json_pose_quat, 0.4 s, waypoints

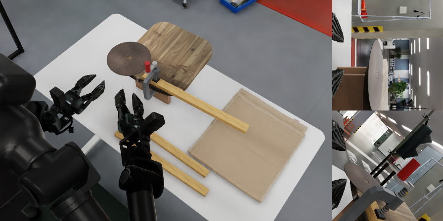R 397 -41 268, 66 75 -6, 51 -50 -70, 45. L 425 154 163, 100 4 0, 4 -100 -1, 44. Camera -68 -611 1270, 41 35 -84, 64 -77 -1
{"right": {"position": [0.397, -0.041, 0.268], "rotation": [0.498, -0.729, -0.028, -0.469], "gripper": 0.045}, "left": {"position": [0.425, 0.154, 0.163], "rotation": [0.018, -0.706, -0.012, -0.708], "gripper": 0.044}}

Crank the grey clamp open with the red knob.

{"right": {"position": [0.432, -0.092, 0.321], "rotation": [0.392, -0.699, -0.263, -0.538]}, "left": {"position": [0.410, 0.044, 0.184], "rotation": [0.026, -0.713, -0.031, -0.700], "gripper": 0.045}}
